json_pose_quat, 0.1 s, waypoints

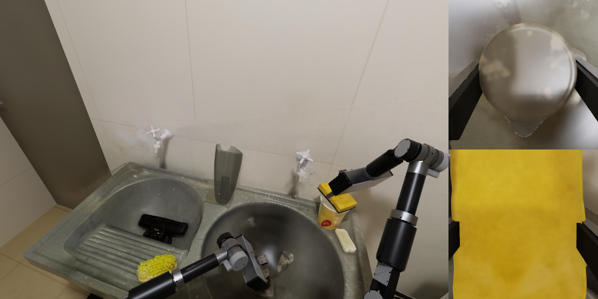R 676 -397 150, 39 12 -91, 29 -96 0, 61. L 538 -134 -119, 13 -46 -88, -96 -27 0, 49. Base. Camera 139 0 704, 83 0 -56, 0 -100 0
{"right": {"position": [0.676, -0.397, 0.150], "rotation": [0.030, -0.967, -0.142, -0.207], "gripper": 0.061}, "left": {"position": [0.538, -0.134, -0.119], "rotation": [0.149, 0.773, -0.585, 0.194], "gripper": 0.049}, "base": [0.000, 0.000, 0.000]}

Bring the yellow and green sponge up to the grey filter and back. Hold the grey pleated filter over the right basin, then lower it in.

{"right": {"position": [0.677, -0.397, 0.143], "rotation": [0.030, -0.967, -0.142, -0.208], "gripper": 0.058}, "left": {"position": [0.538, -0.134, -0.120], "rotation": [0.149, 0.774, -0.584, 0.193], "gripper": 0.039}}
